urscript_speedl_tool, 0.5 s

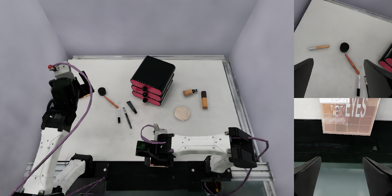R 46 872 169, -4 99 15, 100 4 -2, 69. L -305 646 457, -19 33 92, 96 -14 25, 88. Camera 965, 0 86 51, 100 0 0

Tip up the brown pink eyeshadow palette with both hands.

speedl(in_tool([-0.030, 0.000, 0.042, -0.02, -0.01, -0.01]), a=5) # right
rq_move(60) # right
speedl(in_tool([0.000, 0.000, 0.000, 0.00, 0.00, 0.00]), a=5) # left
rq_move(0) # left
